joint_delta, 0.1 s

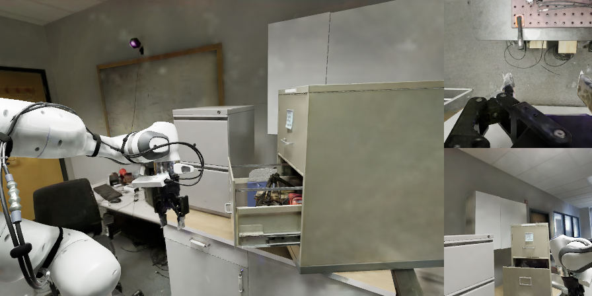R joints -2 -44 2 -153 -10 97 1, 265 -47 329, -19 -20 -96, -3 98 -19, 76. Camera -180 -550 739, 82 53 -22, 54 -84 -4

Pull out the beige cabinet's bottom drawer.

R490601508599523504558492
